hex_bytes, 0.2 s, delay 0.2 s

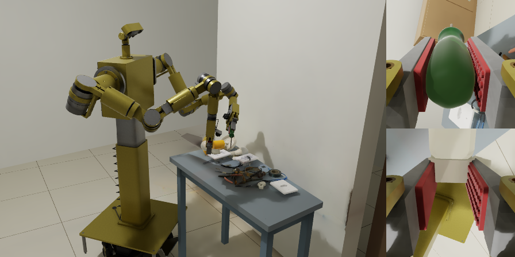R 78 697 1609, -4 96 27, -12 26 -96, 23. L 203 652 1759, -11 27 -96, -35 89 29, 24. Camera 873, 0 34 94, 100 0 0

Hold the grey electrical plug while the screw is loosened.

800800800800800800FFF9148507EE821801AACFFF
